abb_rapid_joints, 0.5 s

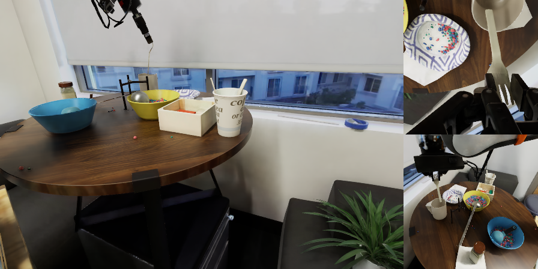R joints 23 27 12 -74 -28 109 71, 678 317 235, 33 -21 -92, 52 86 -1, 23. Camera 161 -481 246, 64 64 -42, 70 -71 -2
MoveAbsJ [22.9,26.9,11.5,-74.3,-27.8,109.2,71.2], vmax, fine, tool0;
g_MoveTo 22.6;

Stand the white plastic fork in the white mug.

MoveAbsJ [22.6,28.5,11.4,-81.5,-29.7,118.2,74.5], vmax, fine, tool0;
g_MoveTo 0.4;
